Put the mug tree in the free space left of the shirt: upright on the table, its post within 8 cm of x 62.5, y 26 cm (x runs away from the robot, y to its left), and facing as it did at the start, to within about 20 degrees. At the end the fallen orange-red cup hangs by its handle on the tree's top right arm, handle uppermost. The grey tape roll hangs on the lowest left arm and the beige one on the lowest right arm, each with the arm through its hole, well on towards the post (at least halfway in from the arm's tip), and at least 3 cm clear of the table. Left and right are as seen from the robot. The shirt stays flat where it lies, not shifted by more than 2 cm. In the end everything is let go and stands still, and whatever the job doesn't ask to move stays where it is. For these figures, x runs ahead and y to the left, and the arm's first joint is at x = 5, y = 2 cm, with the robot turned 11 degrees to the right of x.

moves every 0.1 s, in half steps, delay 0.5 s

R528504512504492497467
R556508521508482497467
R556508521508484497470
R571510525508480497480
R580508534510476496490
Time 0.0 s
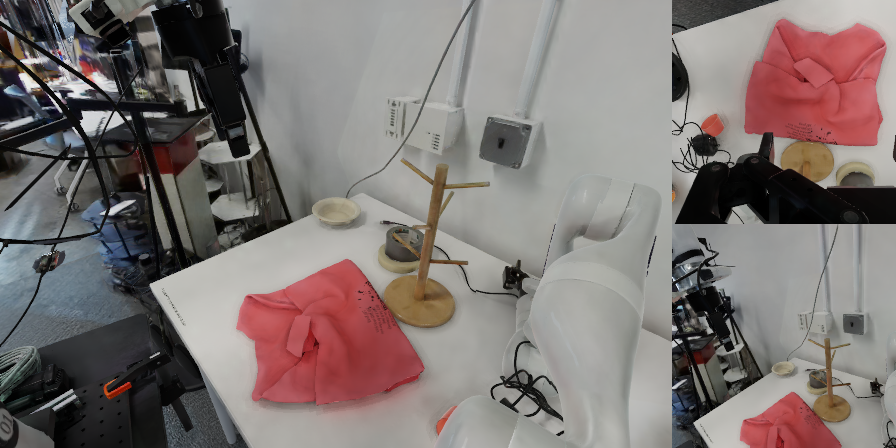C533 R466542358516599500456507590086e358473287

R594506541512470496500
R579502536510474496500
R583504539512474498500
R586504545514474498500
R595504547513470496500
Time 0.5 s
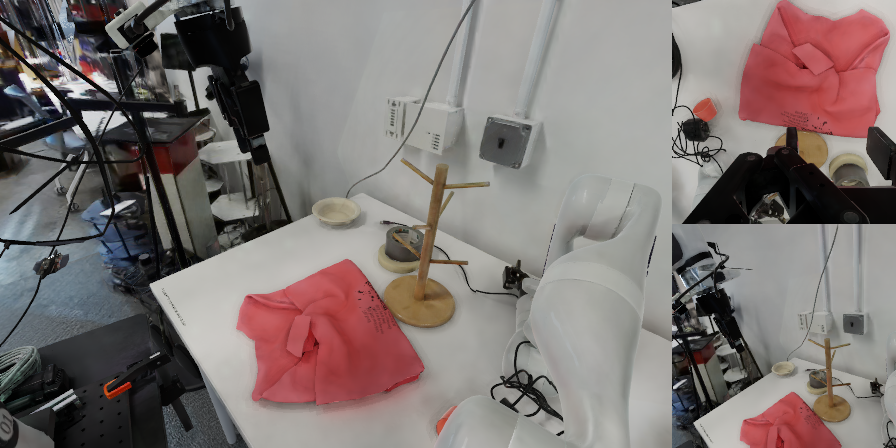C533 R473544360518598504450506586054e362471289

R581502539512476496500
R586504541512474496500
R588504544513472496500
R597504549513470496500
R584502541512476496500
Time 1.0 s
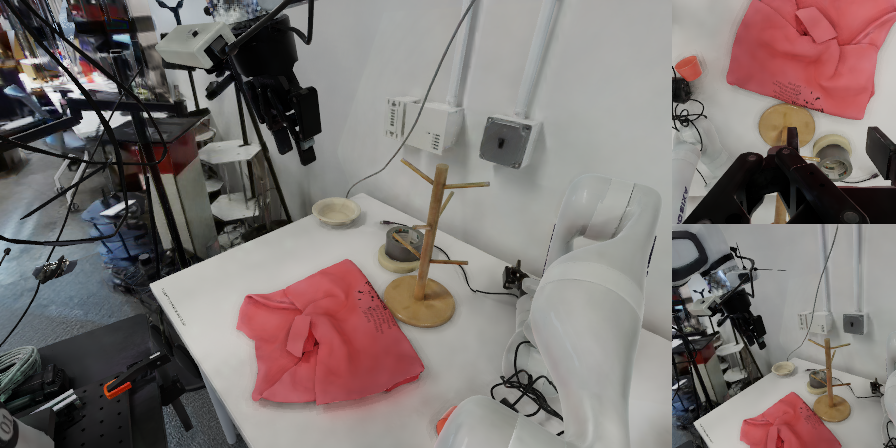C533 R487546365520597512437503578054e372469293

R590504540512476496500
R594504543511472494500
R603504546513470494500
R588502540511476494500
R592504540511476494500
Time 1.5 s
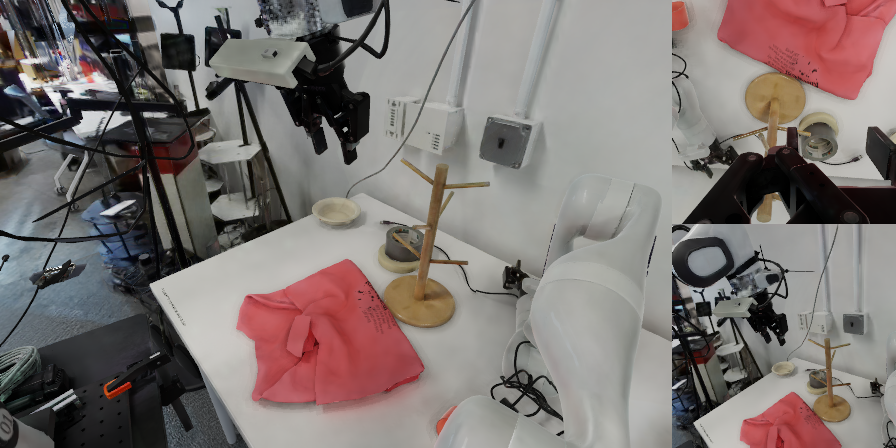C533 R501548370520596522426500567054e384467299

R596504543513474492500
R605504548513470492500
R591504538511476492500
R595506537511474492500
R593506538511474494500
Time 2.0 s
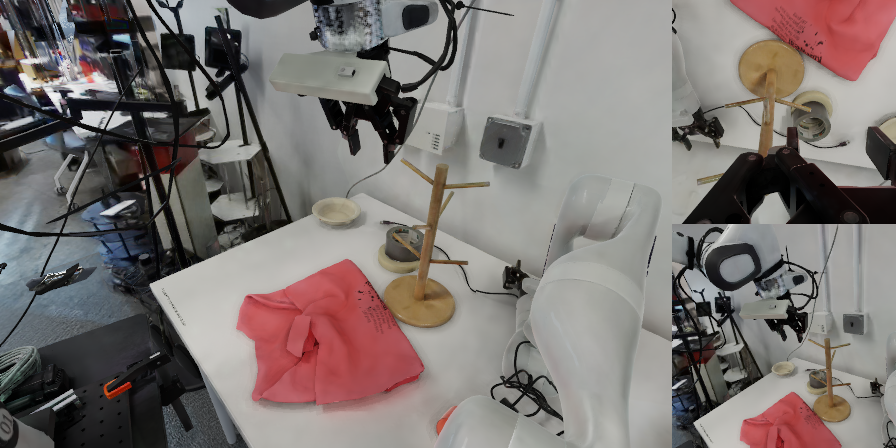C533 R514550376518594530417498555054e396469306

R591502534511474494500
R584502531510476496500
R565498524508482497500
R554496524506484497500
R546494521506486499500
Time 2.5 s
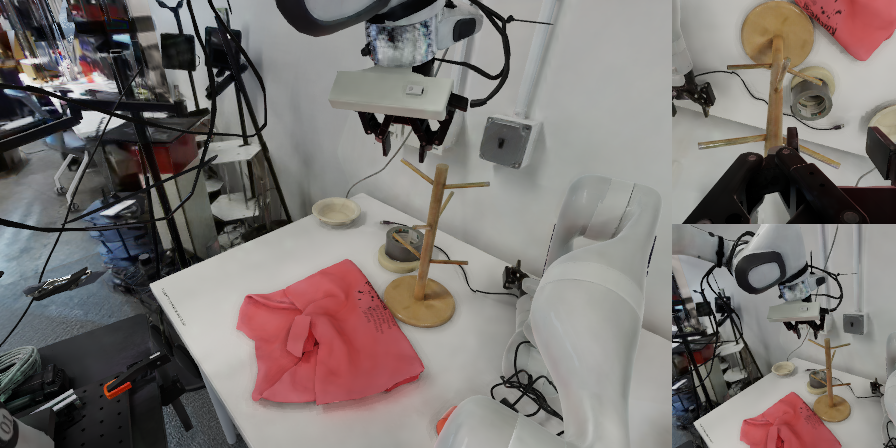C533 R528552382517591539409499542054e408472313

R540494520506486499500
R535494517506488499500
R533494515506488499500
R529494516506488499500
R529494516508490499500
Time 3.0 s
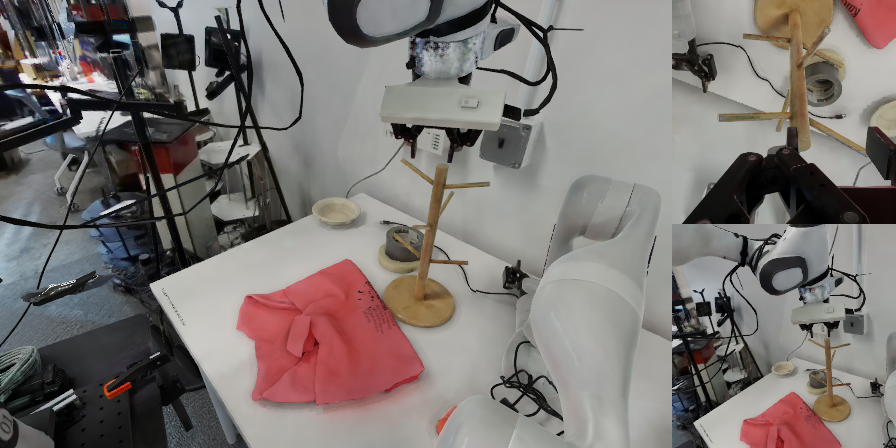C533 R539554386515589544405500532054e418477318

R529494516508490499500
R522494513506492501500
R516494512504492501500
R512492510504494501500
R510490509504496501500
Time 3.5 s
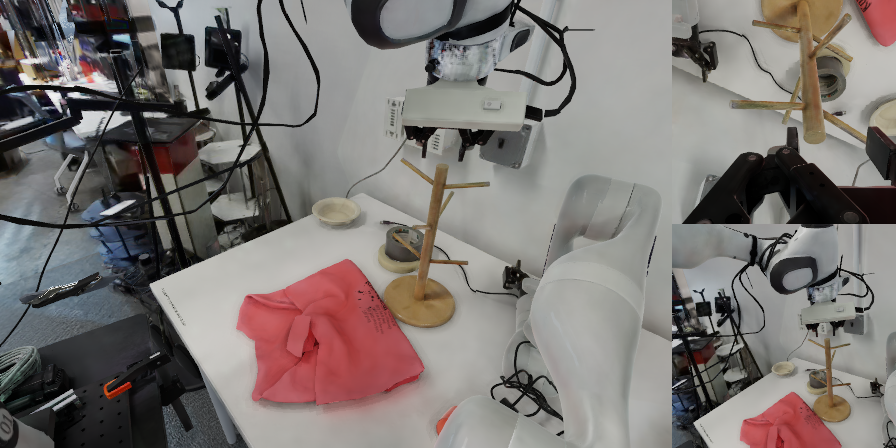C533 R544554387514588545404501527054e422480320

R507490507504496501500
R505492507504496501500
R505494505
R505496503
hold
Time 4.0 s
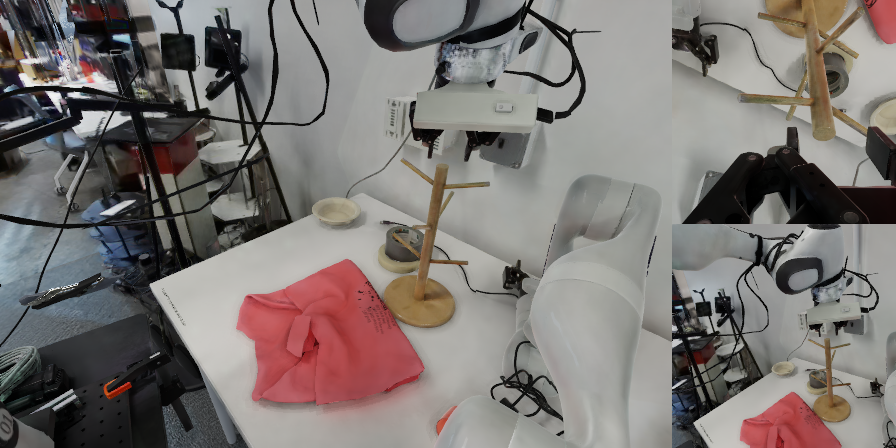C533 R547555388513588546403501525054e425482321

hold
hold
hold
hold
hold
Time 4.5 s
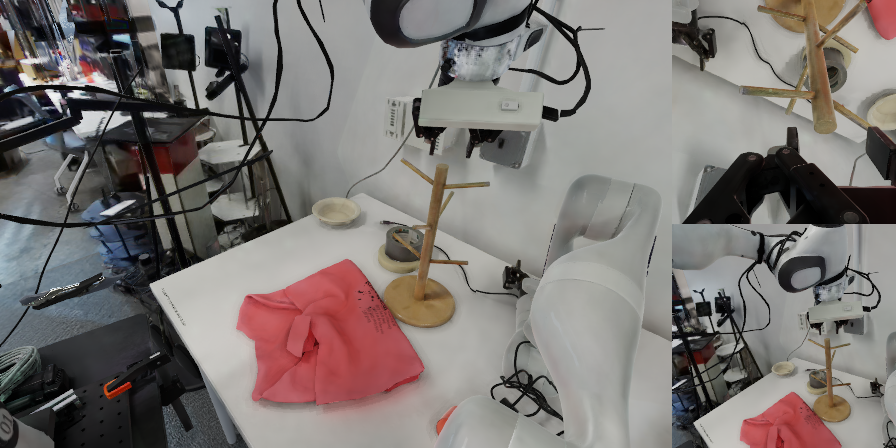C533 R547553389511587548403500523054e426482321

hold
R500518510
R501534520
R503550530
R505556532
R511552531
R510536523501504496500
R511528518501504494500
R509520517501504494500
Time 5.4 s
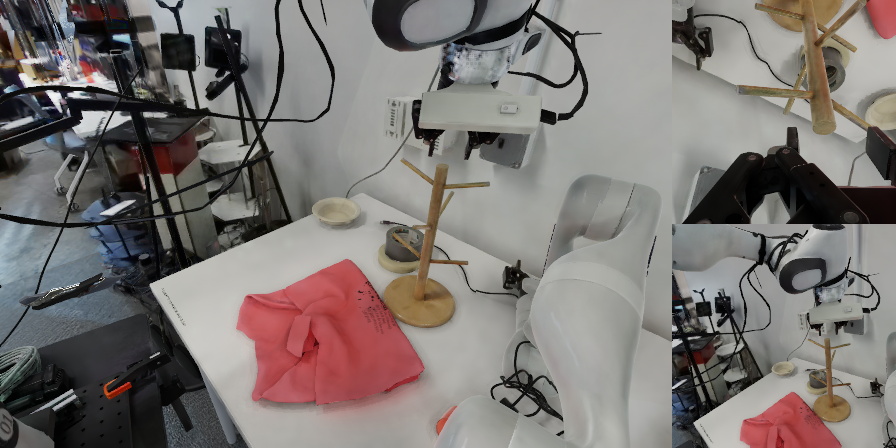C533 R547555391510587548403499522054e427483322

R508518515499502494500
R507518515
R506518513
R508518513499504494500
R508518513499504494500
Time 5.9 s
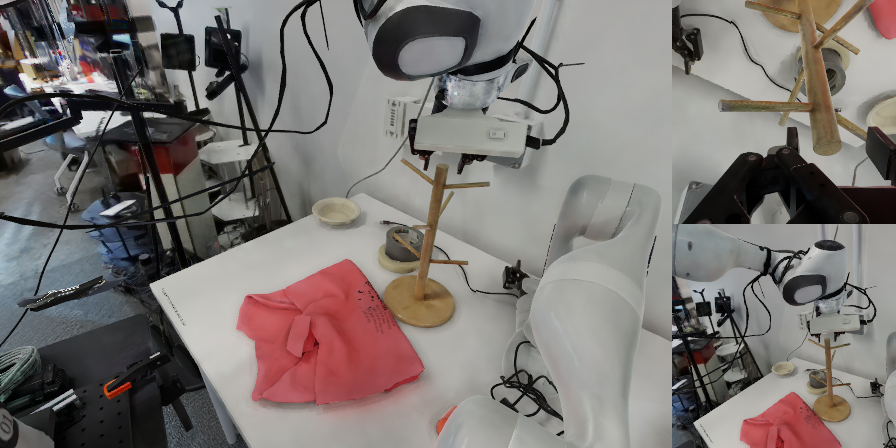C533 R547563395509587549403498523054e430486324

R508516511499504494500
R508512509
R507506507
R507504505
R505502505
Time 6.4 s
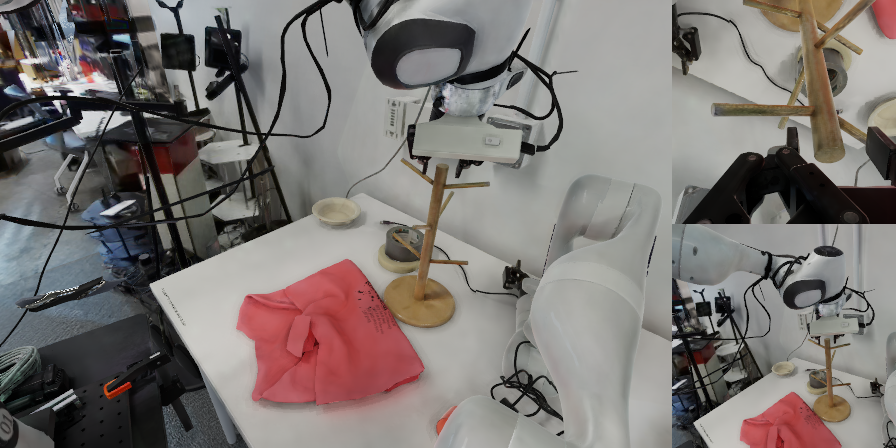C533 R547566397509587549403498523054e431487325

R505502505
R503502504
hold
R497504496
R497504494
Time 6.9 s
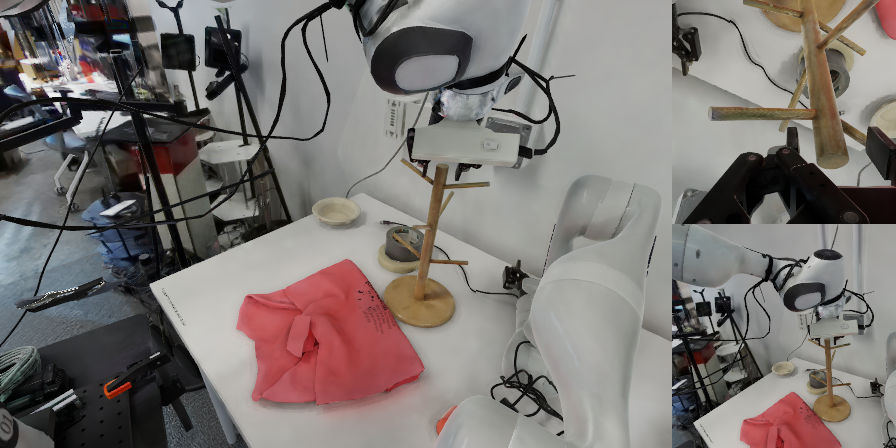C533 R548568398510587548403499523054e431487325

R497502494
R497500494
R497498496
R497496496
R496496499
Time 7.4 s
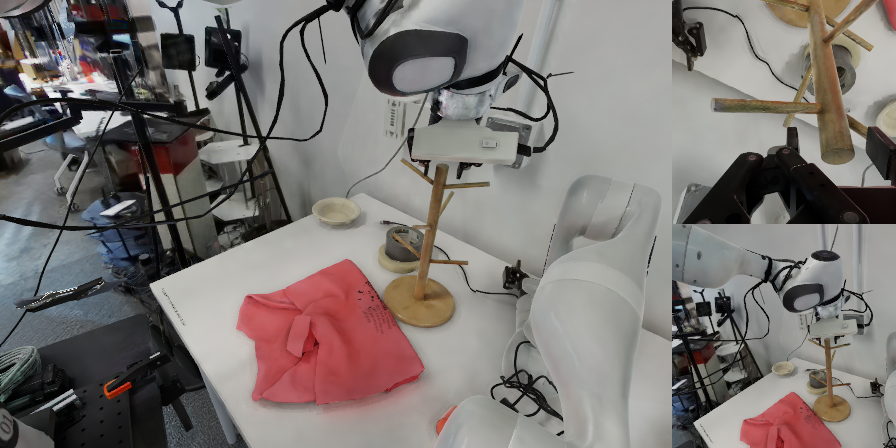C533 R549568399512587548403501523054e431488326

R496496499
R496496499
R496496499
R496496499
R496496499
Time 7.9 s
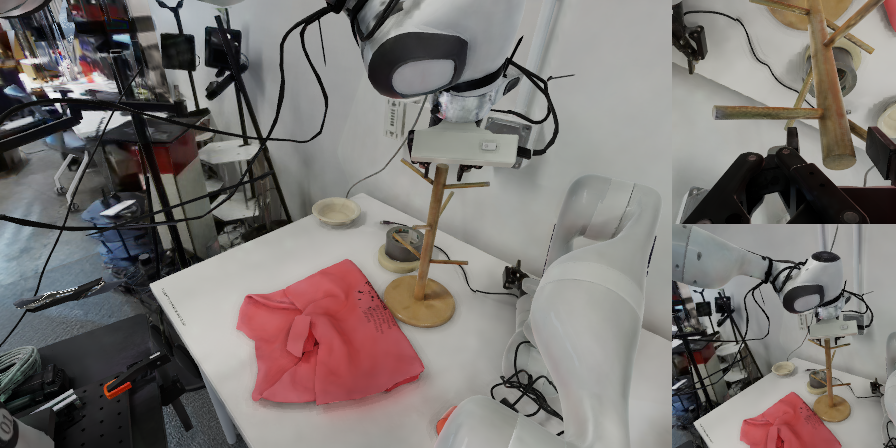C533 R549568398513587548403501524054e431488326

hold
hold
hold
hold
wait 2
R500502500500498502460
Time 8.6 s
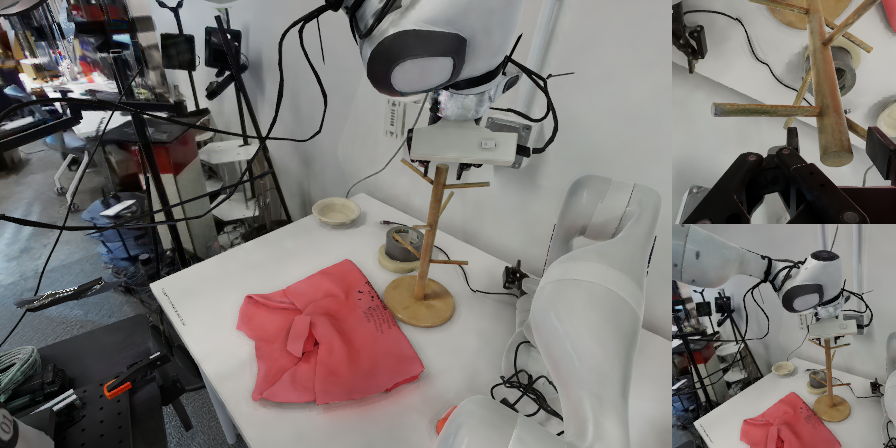C533 R548568398513587548403501524054e431487326

R500502500500498502460
R500500500500498502460
R500502500500498502460
R500500500500498502469
R502500500500498500476
R502500500500498500476
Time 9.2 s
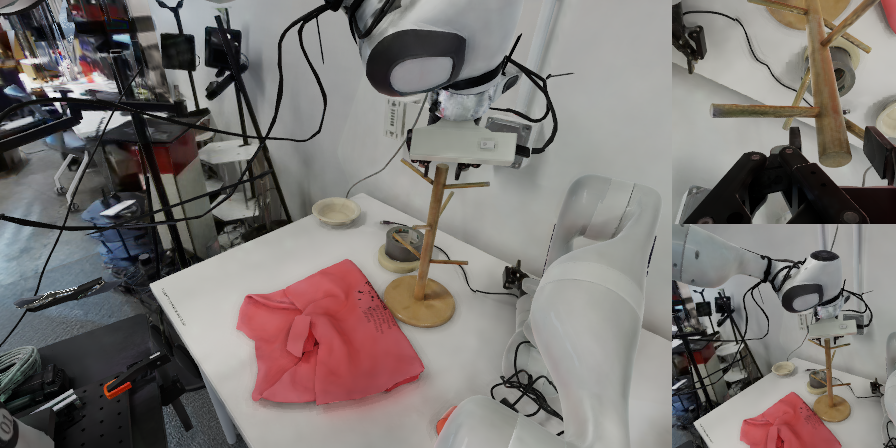C533 R548568398513587548403501524045e430487326

R502500500500498500476
hold
hold
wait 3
R504500501
R504500501
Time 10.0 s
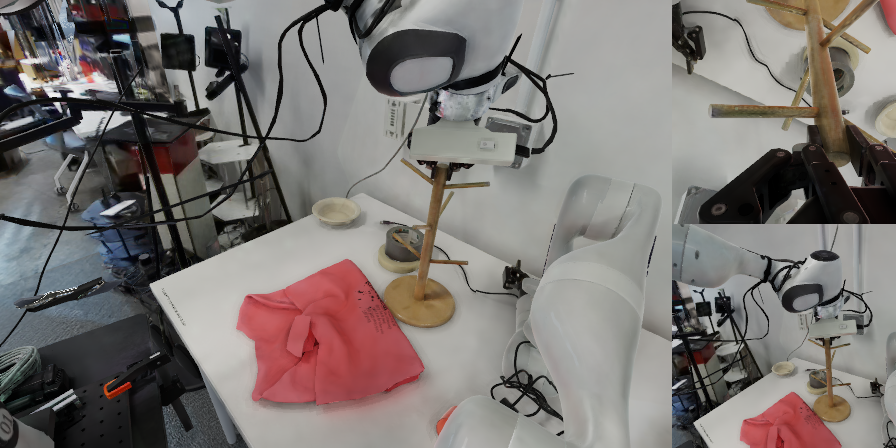C533 R548568398512587548403500524023e430487326

R505500503
R505500503
R505500503
R505500503
R503500504
R503500504
R503500504
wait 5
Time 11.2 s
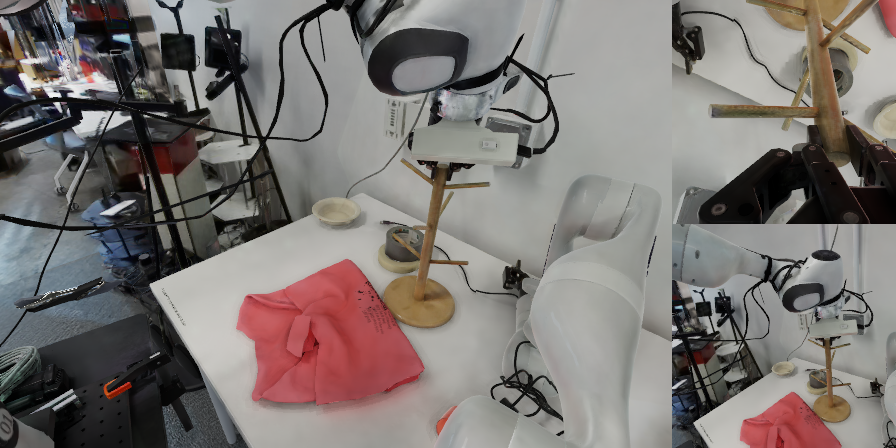C533 R548568398511587548403500523023e431487326

R500472500
R498442500
R483408505
R467380507
R437396514498498502490
R412420518
R394452523496496501490
R407478513
R402494510494498501490
R402498508
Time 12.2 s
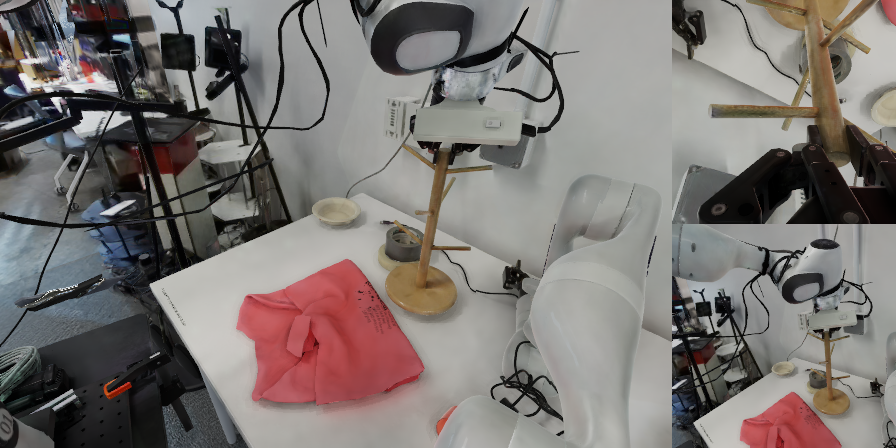C533 R548559400512586550403500522023e429486325

R396498511495500497490
R412494504
R406492505495500497490
R403492504495500497490
R396494507497498496490
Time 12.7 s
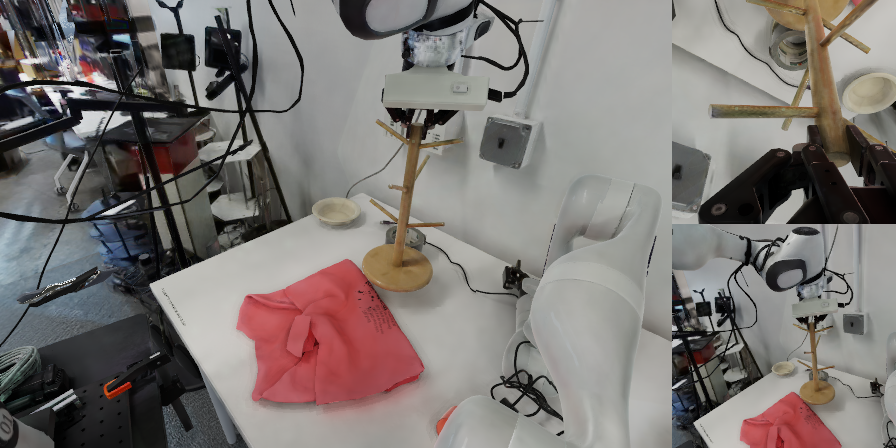C533 R535551408508586551402498518023e422481324

R411494502
R409494503497500494490
R406494505497500494490
R398494508495500495490
R413494502495500495490
